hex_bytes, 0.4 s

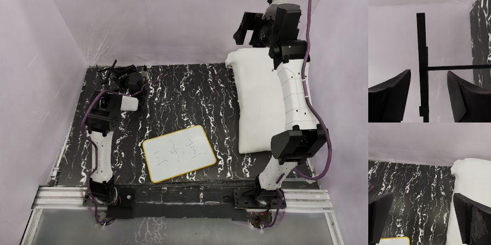R 218 507 671, -26 30 92, 96 21 20, 90. L -358 769 742, -62 2 78, -1 100 -3, 53. Camera 926, -2 86 52, 100 3 0

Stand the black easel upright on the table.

8008008008008008000008017FF8AC7FE7FF7FF99A
